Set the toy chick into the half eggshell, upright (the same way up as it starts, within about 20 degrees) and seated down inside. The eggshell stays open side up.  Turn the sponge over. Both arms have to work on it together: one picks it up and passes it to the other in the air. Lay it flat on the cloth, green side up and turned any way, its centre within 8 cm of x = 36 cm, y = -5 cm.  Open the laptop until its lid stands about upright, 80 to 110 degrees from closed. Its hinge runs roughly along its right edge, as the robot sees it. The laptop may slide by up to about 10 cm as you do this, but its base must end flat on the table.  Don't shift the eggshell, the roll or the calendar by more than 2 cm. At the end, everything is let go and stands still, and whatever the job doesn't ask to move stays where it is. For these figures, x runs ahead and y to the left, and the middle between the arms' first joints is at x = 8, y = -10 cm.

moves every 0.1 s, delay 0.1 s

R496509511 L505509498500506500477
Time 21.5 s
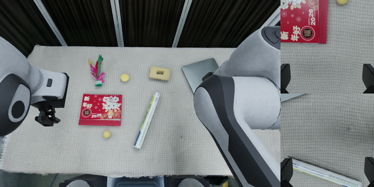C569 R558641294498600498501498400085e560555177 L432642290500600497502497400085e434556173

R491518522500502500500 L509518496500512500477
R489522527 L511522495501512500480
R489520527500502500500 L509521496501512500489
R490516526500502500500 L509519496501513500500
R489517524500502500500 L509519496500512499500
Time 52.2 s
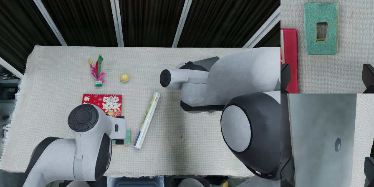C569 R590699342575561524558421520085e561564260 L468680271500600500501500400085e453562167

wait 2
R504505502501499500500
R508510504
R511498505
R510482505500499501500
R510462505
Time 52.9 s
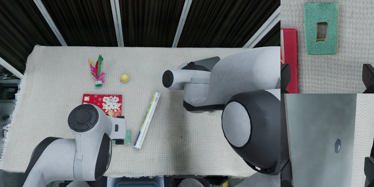C569 R593699343575561525558421520085e562564259 L468680271500600500501500400085e453562167

R512456503
R516461504
R518464505
R522466507
R526467509
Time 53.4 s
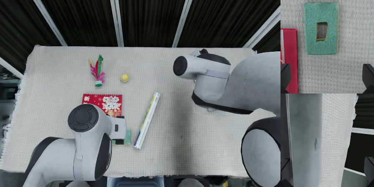C569 R601678346575561526558421520085e563556247 L468680271500600500501500400085e453562167

R529471511
R531474512
R531479512
R530483512
R522490510
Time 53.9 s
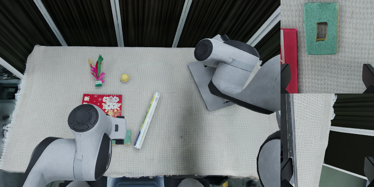C569 R616663351575561526558421520085e565554241 L468680271500600500501500400085e453562167

R524493511
R527494512
R527495512
R525498512
R522501511
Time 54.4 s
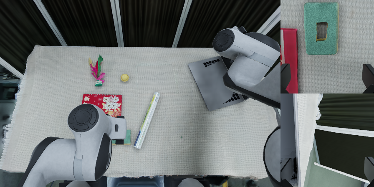C569 R630657355575561526558421520085e569555243 L468680271500600500501500400085e453562167

R524501512
R524502512
R521505511
R520506511
R512505508
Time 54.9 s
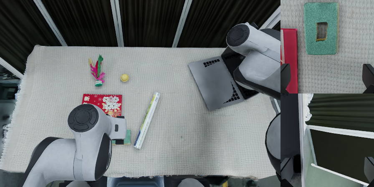C569 R642657359575561525558421520085e572557246 L468680271500600500501500400085e453562167

R503504505
R483497498
R471491493
R472489490
R475489489
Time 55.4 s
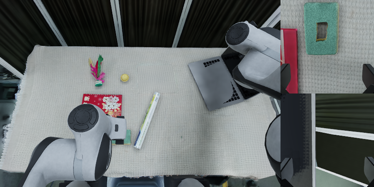C569 R638654359575561526558421520085e571557245 L468680271500600500501500400085e453562167

R478493491
R475491491
R484494495
R490497496
R491499497
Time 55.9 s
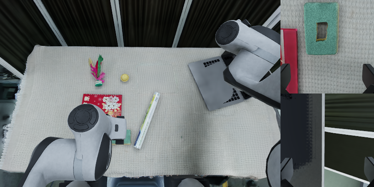C569 R628649355575561526557421520085e566553238 L468680271500600500501500400085e453562167

R486497496
R487496496
R492498497
R494499498
R493499498
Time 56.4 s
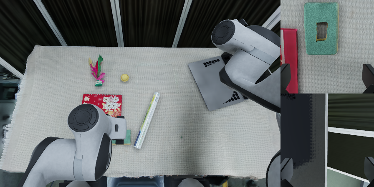C569 R623647354575561526558421520085e565552235 L468680271500600500501500400085e453562167

R491499497
R492498497
R495500498
R498501500
R499502501
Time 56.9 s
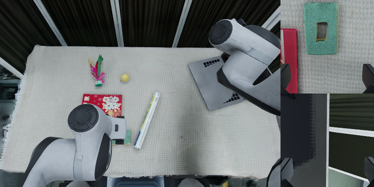C569 R621646353575561526558421520085e564551233 L468680271500600500501500400085e453562167

R499502501
R499502501
R499502501
R499502501
hold
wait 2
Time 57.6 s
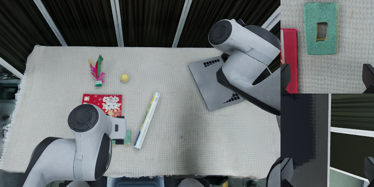C569 R620646353575561526558421520085e564551234 L468680271500600500501500400085e453562167

hold
hold
hold
hold
hold
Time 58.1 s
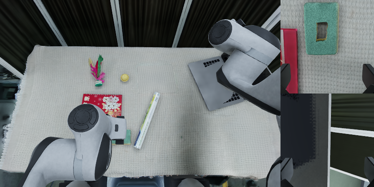C569 R620647353575561526558421520085e564551234 L468680271500600500501500400085e453562167

hold
hold
hold
hold
hold
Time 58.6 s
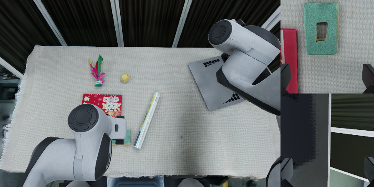C569 R620647353575561526558421520085e564551234 L468680271500600500501500400085e453562167

done
